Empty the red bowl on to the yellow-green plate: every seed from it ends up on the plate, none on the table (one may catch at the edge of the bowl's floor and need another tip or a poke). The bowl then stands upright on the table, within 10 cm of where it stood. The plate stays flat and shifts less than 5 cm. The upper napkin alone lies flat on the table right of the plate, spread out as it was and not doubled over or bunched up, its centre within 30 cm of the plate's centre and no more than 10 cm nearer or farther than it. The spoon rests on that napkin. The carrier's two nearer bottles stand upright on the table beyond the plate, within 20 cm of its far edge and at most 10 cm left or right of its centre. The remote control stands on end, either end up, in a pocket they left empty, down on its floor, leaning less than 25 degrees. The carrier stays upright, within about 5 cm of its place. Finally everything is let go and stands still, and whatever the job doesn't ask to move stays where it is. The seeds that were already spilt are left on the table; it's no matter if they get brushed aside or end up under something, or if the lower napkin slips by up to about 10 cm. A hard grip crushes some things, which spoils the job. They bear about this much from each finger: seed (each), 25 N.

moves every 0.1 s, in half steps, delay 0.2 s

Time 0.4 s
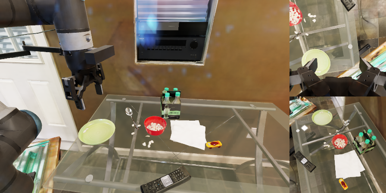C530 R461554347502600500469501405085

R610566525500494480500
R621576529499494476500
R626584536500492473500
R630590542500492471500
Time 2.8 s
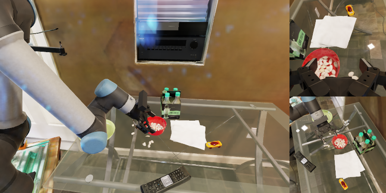C530 R514607381568572514497522402085

R488516509
R491512504
R492508502
R494506501
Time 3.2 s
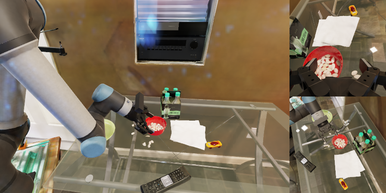C530 R512609383571569516499523403085

R494506501
R494506501
R496504501
R498504500
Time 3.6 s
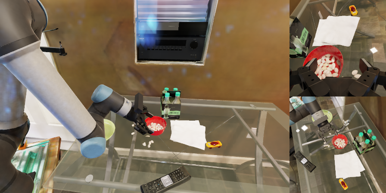C530 R512609383571568516499523403085

R500502500
R500500500
hold
hold
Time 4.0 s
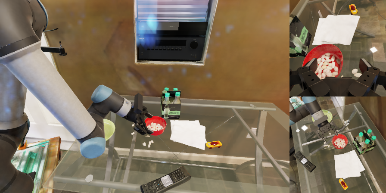C530 R511610383571569516499523403085

R506508499500500500460
R512520499500500500460
R518528498500500500460
R524534499
R526536498500500500460
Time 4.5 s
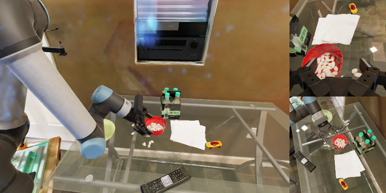C530 R512612383571569515499523403076

R524538499500500500473
R522540499502500500488
R518540500502500500489
R516536501502500500494
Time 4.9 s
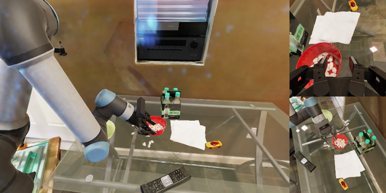C530 R514616383571569515499523403040

R515534501
R512526499
R510520500
R510514500
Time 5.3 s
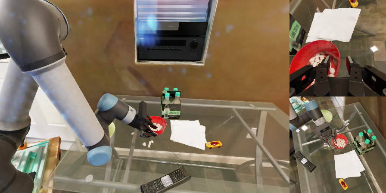C530 R515621384570569516499523403034

R508510500
R508506498500500498466
R506502499500500498466
R506500499500500498466
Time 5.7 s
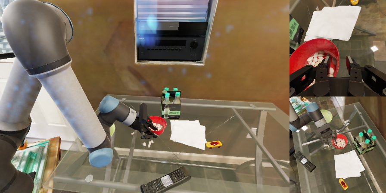C530 R516623384570569516499523403034

R506498499
R506498499500500498475
R504498499500500500490
R504498499500500500493
